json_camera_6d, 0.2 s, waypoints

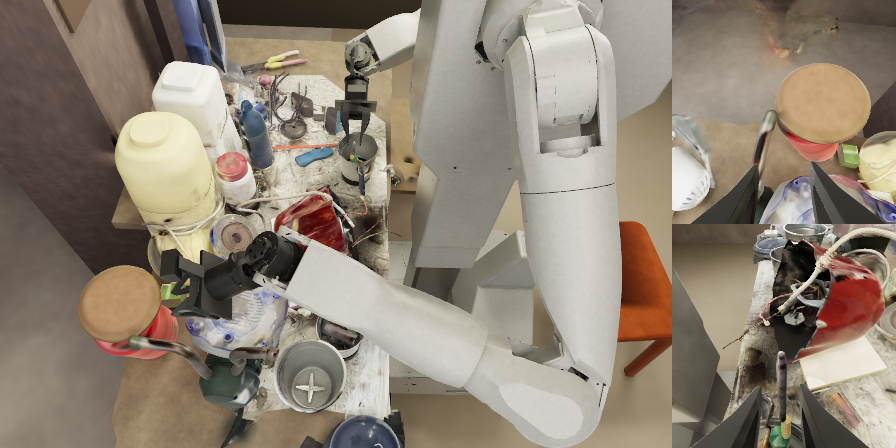R 45 -205 1277, -4 99 -13, -100 -4 3, 27. L -261 130 865, -82 39 43, -11 -84 54, 36. Camera 1152, 0 -54 -84
{"right": {"position": [0.045, -0.205, 1.277], "rotation": [-0.020, -0.134, -0.991, -0.999, -0.038, 0.025], "gripper": 0.027}, "left": {"position": [-0.261, 0.130, 0.865], "rotation": [-0.566, -0.391, -0.725, -0.111, -0.836, 0.538], "gripper": 0.036}}

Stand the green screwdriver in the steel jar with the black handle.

{"right": {"position": [0.048, -0.237, 1.286], "rotation": [-0.025, -0.126, -0.992, -0.999, -0.028, 0.028], "gripper": 0.037}, "left": {"position": [-0.261, 0.130, 0.865], "rotation": [-0.567, -0.391, -0.725, -0.111, -0.836, 0.538], "gripper": 0.036}}
